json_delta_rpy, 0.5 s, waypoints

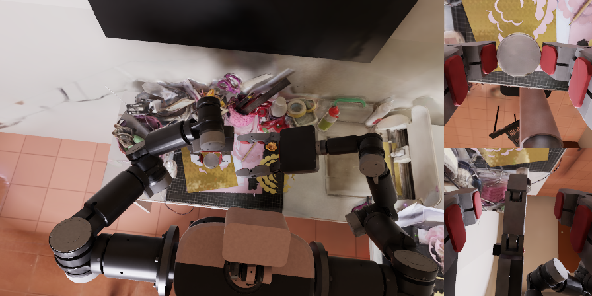R 361 16 216, -4 86 -50, -100 -4 0, 106. L 355 119 146, -4 0 -100, 5 -100 0, 50. Camera 6 58 1296, 33 2 -94, 11 -99 1

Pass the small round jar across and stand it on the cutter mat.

{"right": {"position": {"x": -5.5, "y": 70.5, "z": -42.8}, "rotation": {"roll": 0.0, "pitch": 0.3, "yaw": 0.0}}, "left": {"position": {"x": 0.0, "y": 0.0, "z": -0.1}, "rotation": {"roll": 0.0, "pitch": 0.0, "yaw": -0.1}, "grip": 0.46}}
